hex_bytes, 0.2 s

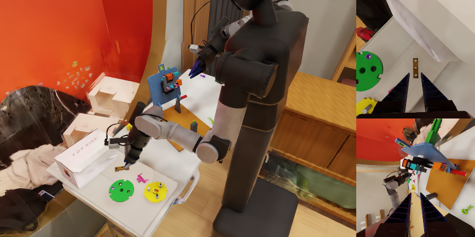R 61 670 1024, -71 50 -50, 28 85 44, 25. L -235 897 671, -49 87 -9, -18 0 98, 32. Camera 942, 0 68 73, 100 0 0

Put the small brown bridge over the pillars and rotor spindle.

800800800800800800BF67F380388B800800800B04
